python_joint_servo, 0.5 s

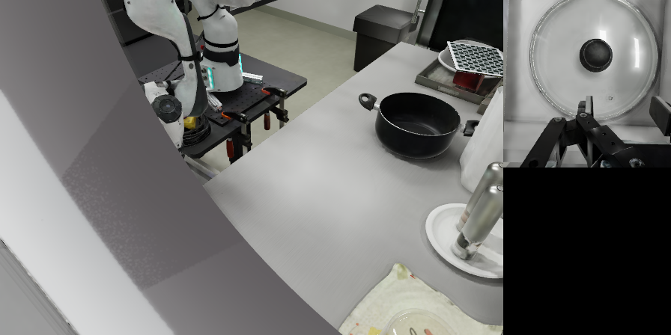R joints -73 38 5 -130 -43 152 -30, 143 -418 -28, -32 5 -94, -2 100 6, 59. Camera 891 -884 783, -49 57 -67, 76 65 0
arm.servo_j([-1.274, 0.664, 0.079, -2.263, -0.743, 2.658, -0.523])
arm.gripper.move(0.059)

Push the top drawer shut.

arm.servo_j([-1.150, 0.499, 0.134, -2.414, -0.734, 2.619, -0.377])
arm.gripper.move(0.058)
